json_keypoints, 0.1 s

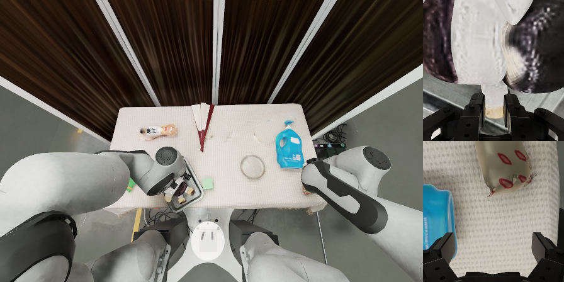R 309 -458 138, 0 -1 -100, -100 4 0, 76. L 333 134 39, 0 2 -100, 52 86 2, 17. Camera 182 -19 861, 38 0 -92, 2 -100 1
{"right": {"points": [308.5, -457.6, 258.2, 356.4, -460.4, 138.3, 260.7, -456.2, 138.2]}, "left": {"points": [332.4, 131.7, 158.6, 342.5, 149.9, 38.9, 323.3, 117.9, 38.2]}}

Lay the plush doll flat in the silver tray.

{"right": {"points": [308.6, -457.8, 258.3, 356.4, -460.7, 138.3, 260.7, -456.4, 138.4]}, "left": {"points": [345.8, 124.4, 155.7, 351.3, 133.0, 35.7, 341.1, 115.8, 35.7]}}
